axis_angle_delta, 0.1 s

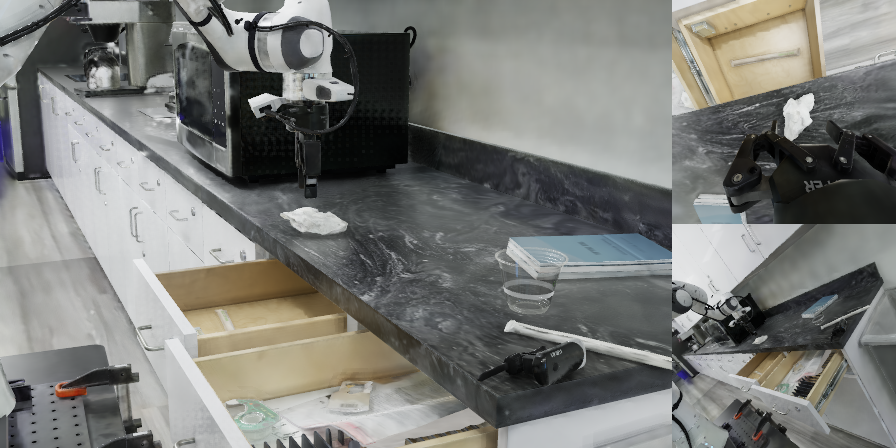R 587 399 77, -1 -1 -100, 20 98 -1, 85. Camera 101 -1004 399, 35 90 -25, 93 -36 0

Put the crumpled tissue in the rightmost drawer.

position: 0.2 -0.2 -2.4; rotation: 0.11 -0.22 0.97 2.5; gripper: 8.5
